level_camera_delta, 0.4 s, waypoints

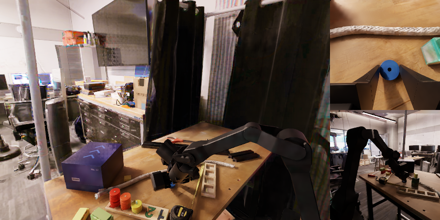R 22 460 572, -22 80 56, 94 0 35, 34. Camera 480, 0 25 97, 100 1 0

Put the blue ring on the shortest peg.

R501468499500500500496
